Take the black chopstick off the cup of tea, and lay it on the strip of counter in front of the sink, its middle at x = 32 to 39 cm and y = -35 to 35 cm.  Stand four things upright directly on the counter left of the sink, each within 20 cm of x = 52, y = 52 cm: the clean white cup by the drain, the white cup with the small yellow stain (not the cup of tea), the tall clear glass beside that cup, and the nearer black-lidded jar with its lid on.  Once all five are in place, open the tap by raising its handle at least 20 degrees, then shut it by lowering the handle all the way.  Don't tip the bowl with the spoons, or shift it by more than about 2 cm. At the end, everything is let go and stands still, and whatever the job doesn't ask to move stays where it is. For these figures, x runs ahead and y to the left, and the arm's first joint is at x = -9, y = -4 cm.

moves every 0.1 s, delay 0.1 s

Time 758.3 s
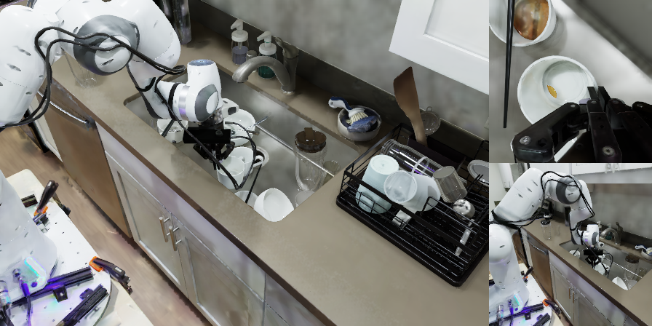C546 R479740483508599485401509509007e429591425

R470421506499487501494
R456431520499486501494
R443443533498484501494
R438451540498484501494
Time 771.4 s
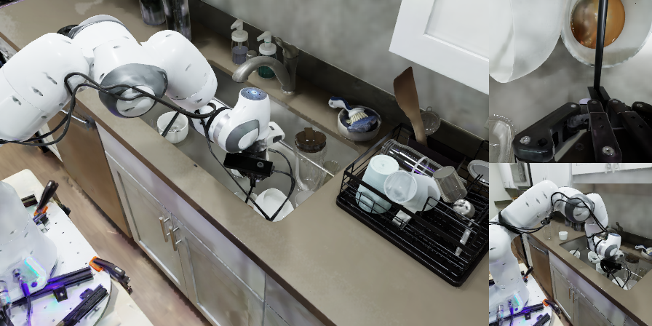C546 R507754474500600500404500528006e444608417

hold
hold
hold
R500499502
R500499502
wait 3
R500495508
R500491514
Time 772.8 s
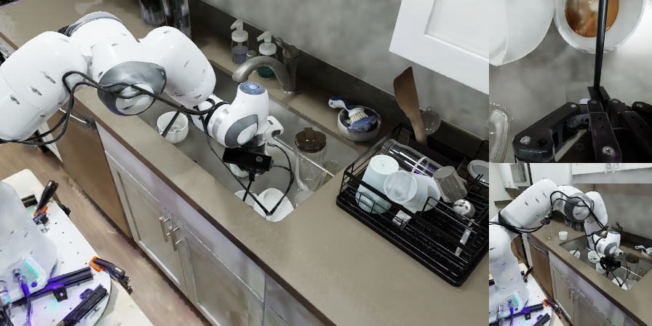C546 R506750479500600502404500527006e443606417

R505459512
R505457510
R503456508498500501495
R502456507498499502495
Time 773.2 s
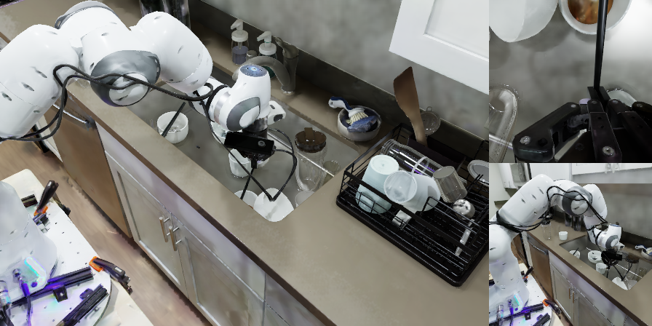C546 R508738482502600501403501526006e441600417

R499449505499491502495
R498442503500484503495
R488440493501477503495
R479442481502474503495
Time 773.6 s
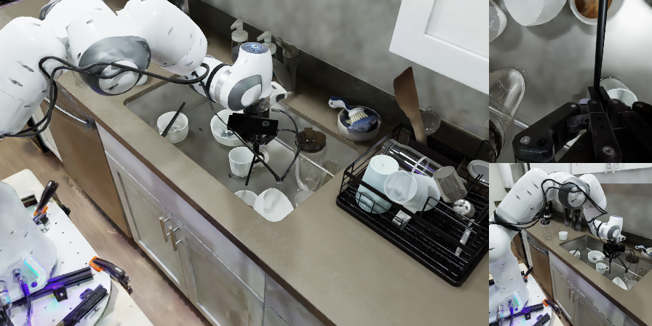C546 R509723485502600501401502514006e437592414

R464459467502473504495
R453476457501473504495
R445489453502473503495
R444494454503473502495
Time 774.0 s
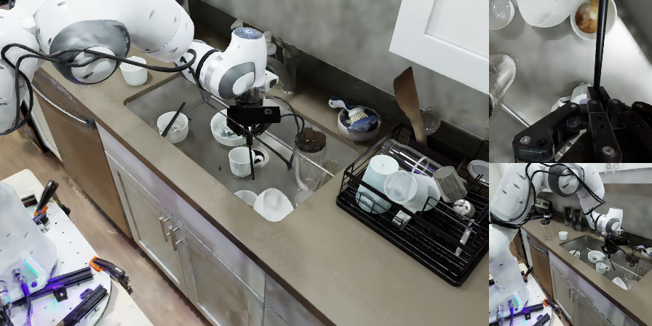C546 R500714475499600501401499486006e432581405

R445495455504473501495
R447494455504473500495
R449492456505473500495
R451491457505473500495
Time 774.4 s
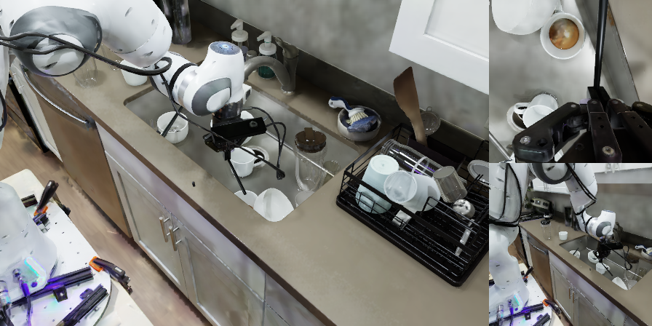C546 R484715461496600503409497459006e425572397

R459491462504477499495
R466491468504480498495
R477494477504485498495
R484496485504488498495
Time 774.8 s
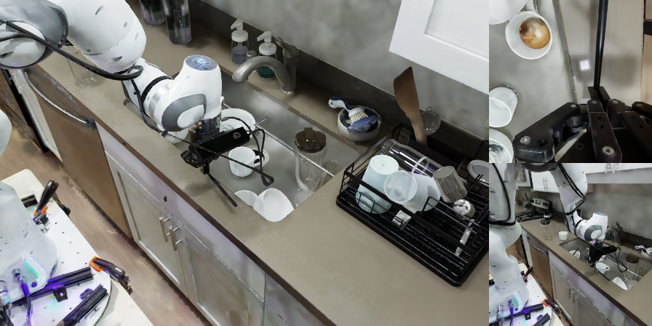C546 R471715449493600503420497440006e418566392

R493500492503492498495
R499503497503496498495
R503504502503498498495
R507505503503499498495
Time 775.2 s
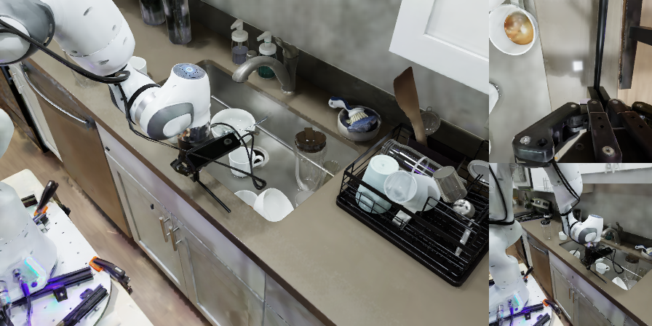C546 R466717446493600504423497436006e416564391

R510506504503499498495
R512507505503499498495
R512508508503499498495
R512509509503499498495
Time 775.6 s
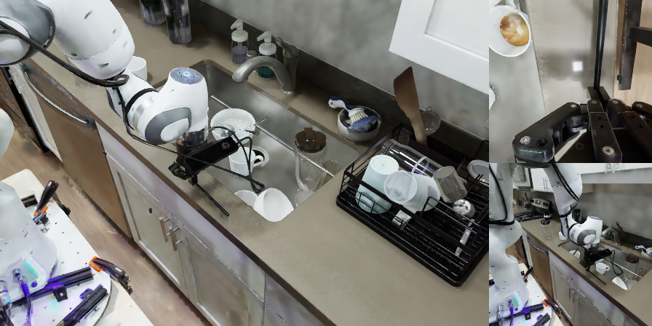C546 R466719444493600504424497436006e417565391

R511509510503499498495
R511508511503500498495
R511506511
R512504511
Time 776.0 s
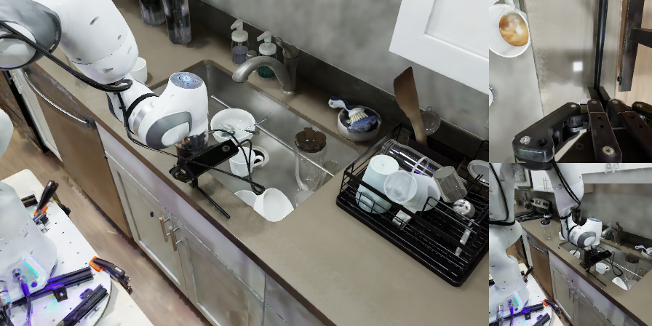C546 R465721444493600504425498434006e418566391

R512502511
R512501511
R512501511
R512501510
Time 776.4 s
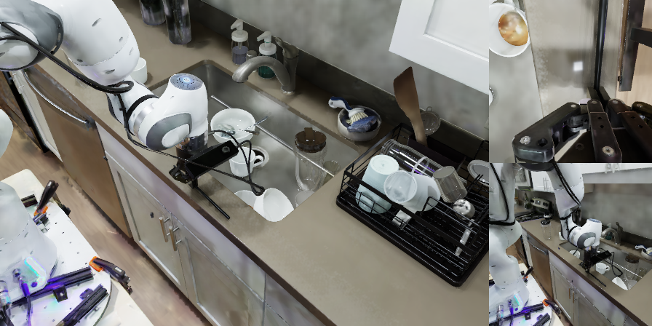C546 R466721445494600505424499435006e419566391

R511501509
R509501507
R506501505
R503501502
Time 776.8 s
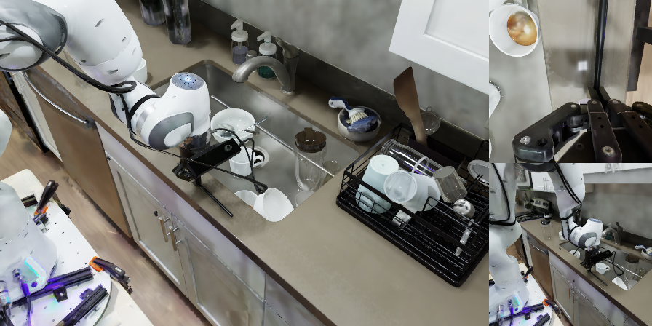C546 R468721447495600506424500435006e420567392

hold
hold
hold
hold
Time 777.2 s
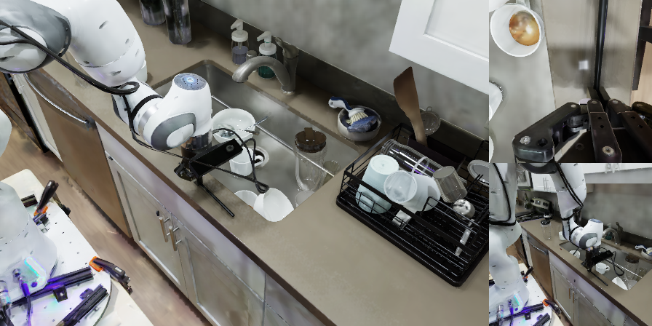C546 R468722447495600507424500435006e421568392

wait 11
R500498499499500500519
R499498499499500500519
R500497499499500500517
R499496499499500500507
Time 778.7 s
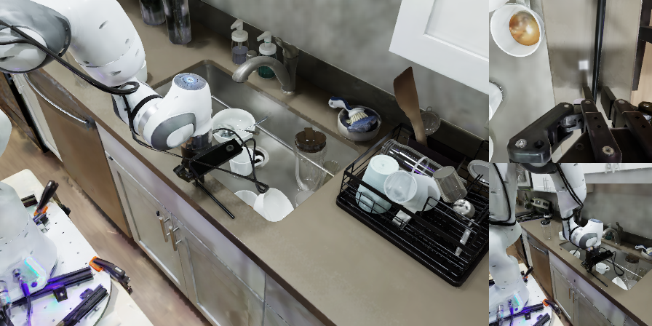C546 R469722447495600507424501435025e420567392

R499486499
R499476499
R505468507500506501510
R510463514500511502510
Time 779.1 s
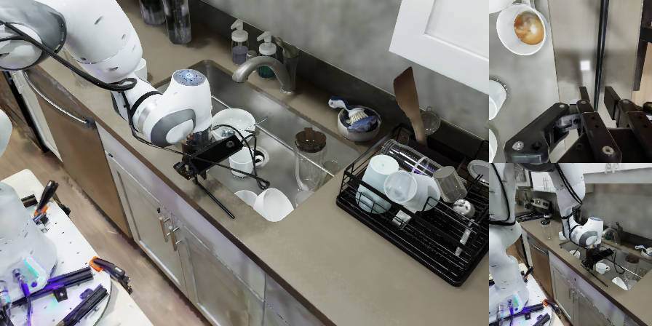C546 R470717449496600507423502436027e418566392

R518472527500520503507
R525483538501528504500
R529493547501534505500
R530502553502536507500
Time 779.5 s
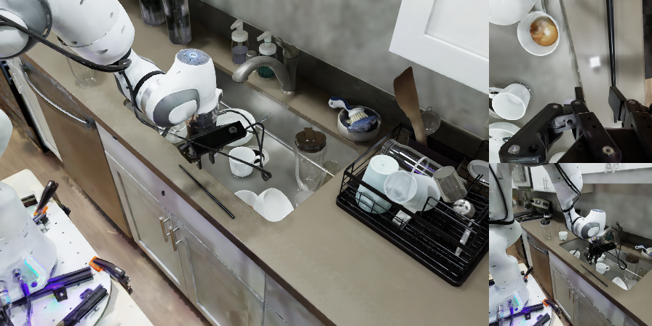C546 R476709457500600508410503456034e415565394

R532509555503537507500
R533513556503538508500
R534519555503538508500
R534524554503538508500
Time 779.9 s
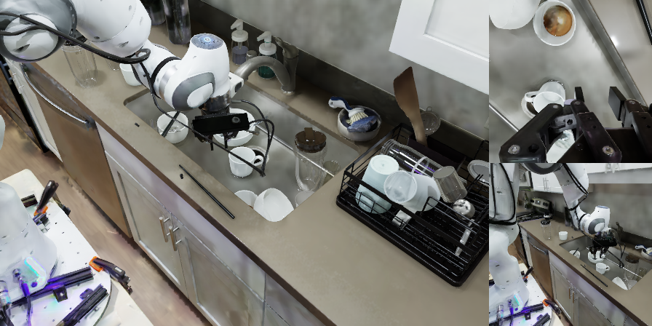C546 R485708472501599512400502492034e421570400

R533532551503538507500
R532539548502538507500
R529549543502538507500
R528555539502538507500
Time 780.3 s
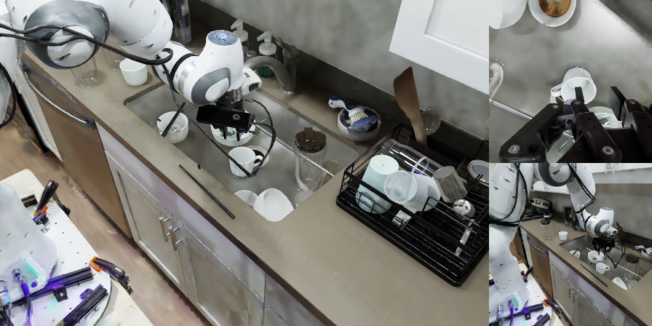C546 R493714485503599514405498530034e428579409

R525563533503538506500
R524567529503538505500
R520569523503536504500
R517569518503535504500
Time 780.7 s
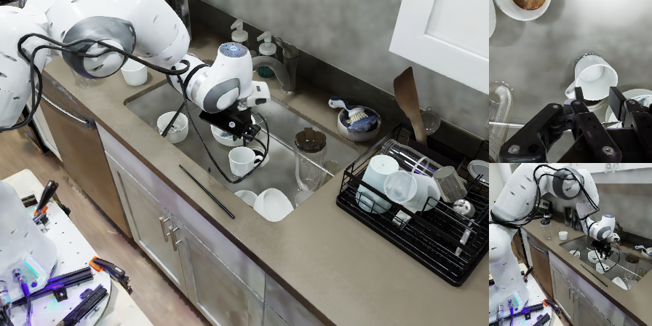C546 R498729493504599515423494563034e434591418

R514560514502529503500
R512551511502524503500
R509535508501515502500
R507524505501509501500
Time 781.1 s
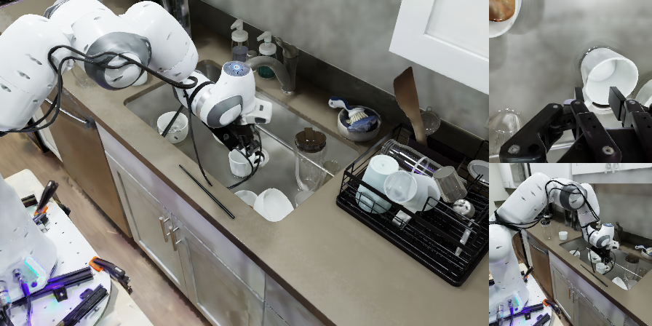C546 R501741496505599515441491580034e436600424

R505516503500505501500
R503513501500503501500
R501513500
R499514499
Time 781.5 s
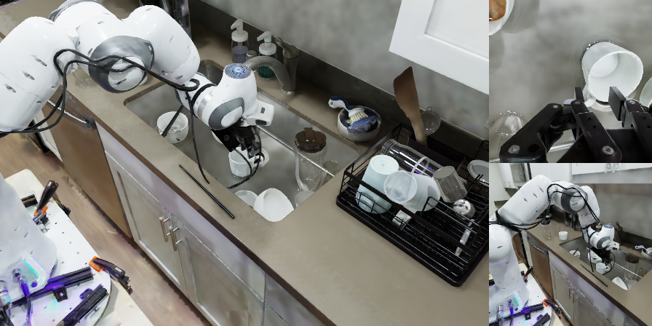C546 R502742497506599516443490582034e437603426

R499514499
R500510500
R501506501
hold
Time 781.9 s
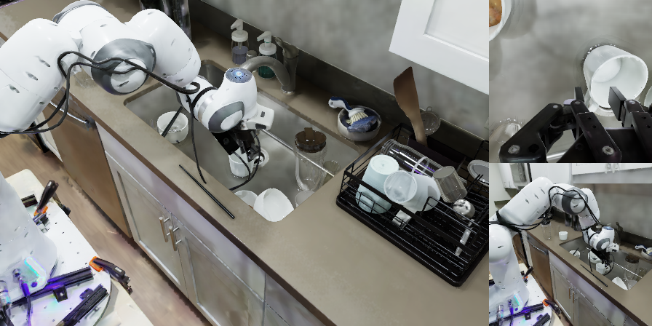C546 R502746497505599515445490583034e437605427

hold
R500498499
R499498499
R498498498
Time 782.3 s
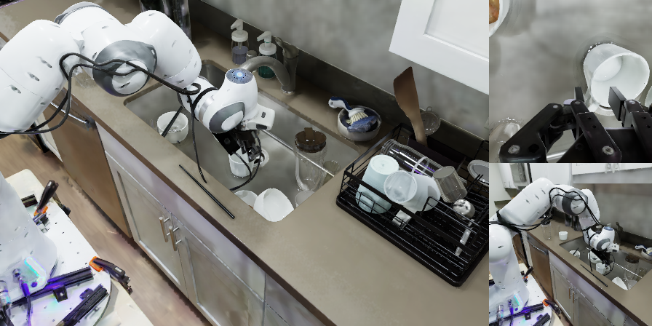C546 R502746497506599516444490583034e437605427

R498498498
R498498498
R498498498
R498498498
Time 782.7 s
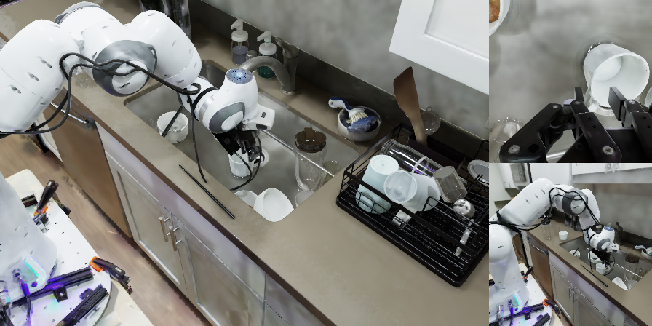C546 R502746497505599515444490582034e437605427

R498498498
R498498498
R498498498
R498498498
R498498498
R498498498
R499499499
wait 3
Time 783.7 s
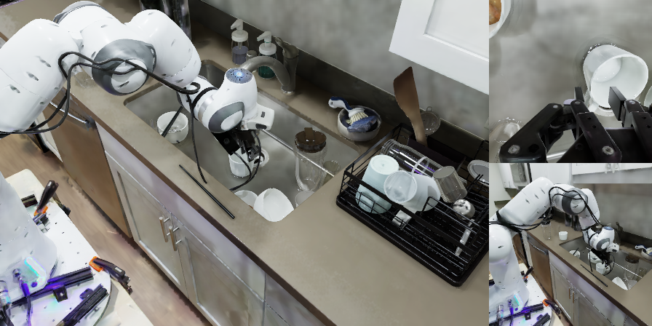C546 R502746497505599515444490582034e437605427

hold
R501509501
R501517503
R501527506
R502536509
R505537511
R508535514
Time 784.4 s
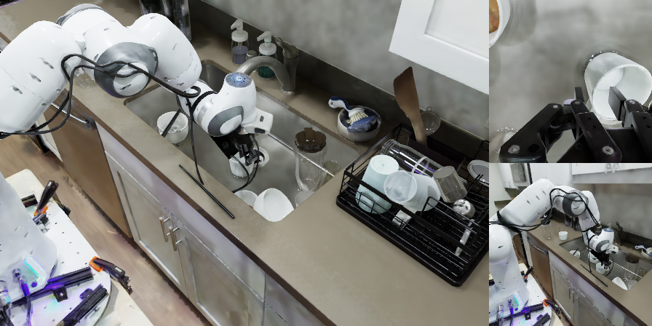C546 R500751496503599514444490582034e438608428

R509530515
R510525515
R510518513
R510514512
